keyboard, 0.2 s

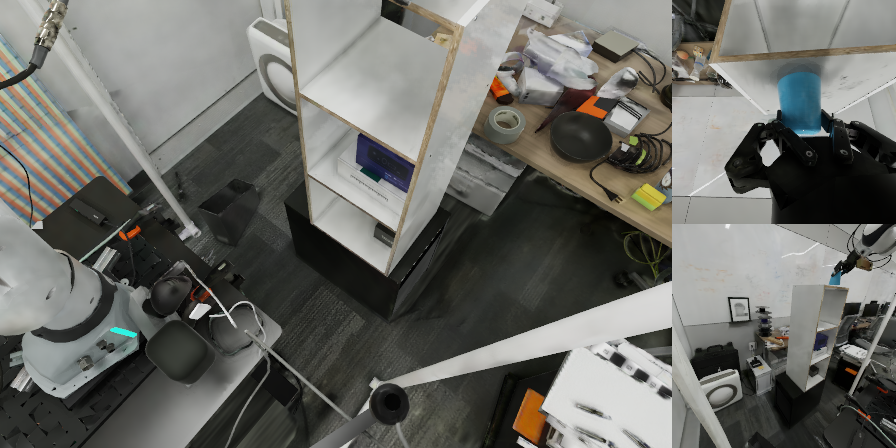R 84 303 580, 53 66 54, -73 3 69, 65. Camera 877, 0 89 45, 100 0 0

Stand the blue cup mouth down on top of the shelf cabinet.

> f2 j1 x40
